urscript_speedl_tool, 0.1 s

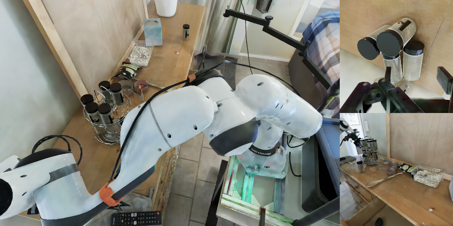R -395 676 265, -25 87 42, -2 43 -90, 68. Camera 1074, 0 77 64, 100 0 0

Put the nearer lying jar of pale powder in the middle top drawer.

speedl(in_tool([-0.001, -0.008, 0.000, -0.03, 0.01, -0.01]), a=5)
rq_move(56)
